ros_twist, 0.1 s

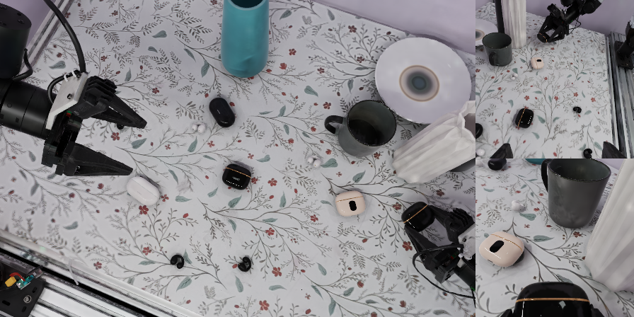R 383 -289 60, 51 75 -42, 84 -53 6, 54. L 277 172 274, 12 -89 -43, -96 -21 18, 65. Camera 185 -14 757, 25 10 -96, 37 -93 0

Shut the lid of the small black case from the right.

right_twist: {linear: {x: 0.006, y: -0.023, z: -0.011}, angular: {x: -0.02, y: 0.12, z: 0.02}}
right_gripper: {position: 0.049}
left_twist: {linear: {x: 0.000, y: -0.012, z: -0.010}, angular: {x: -0.04, y: -0.16, z: -0.18}}
left_gripper: {position: 0.066}
